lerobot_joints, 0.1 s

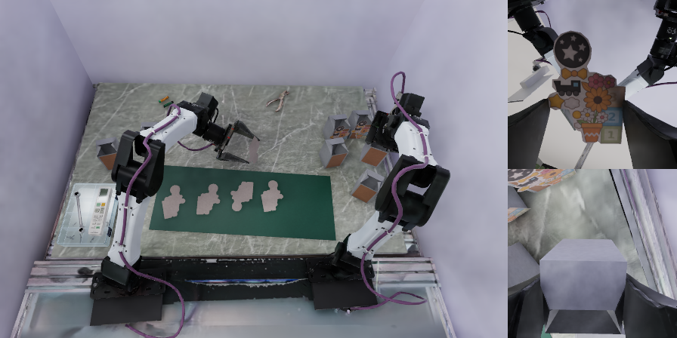R joints -26 98 76 -34 0 0, 371 -488 130, 50 -24 -83, -44 -90 -1, 63. L joints -26 132 105 -51 69 -80, 335 -50 172, -34 -87 -35, 80 -47 38, 73. Camera -160 24 952, 48 -9 -87, -8 -100 6
{"right_j1.pos": -26.1, "right_j2.pos": 98.3, "right_j3.pos": 75.5, "right_j4.pos": -33.6, "right_j5.pos": -0.1, "right_j6.pos": 0.0, "right_grip.pos": 72, "left_j1.pos": -26.4, "left_j2.pos": 131.7, "left_j3.pos": 105.1, "left_j4.pos": -50.7, "left_j5.pos": 68.7, "left_j6.pos": -80.0, "left_grip.pos": 83}

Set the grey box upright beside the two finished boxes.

{"right_j1.pos": -26.7, "right_j2.pos": 96.2, "right_j3.pos": 85.0, "right_j4.pos": -47.5, "right_j5.pos": -5.5, "right_j6.pos": -0.6, "right_grip.pos": 59, "left_j1.pos": -26.4, "left_j2.pos": 131.7, "left_j3.pos": 105.1, "left_j4.pos": -50.7, "left_j5.pos": 68.7, "left_j6.pos": -80.0, "left_grip.pos": 77}
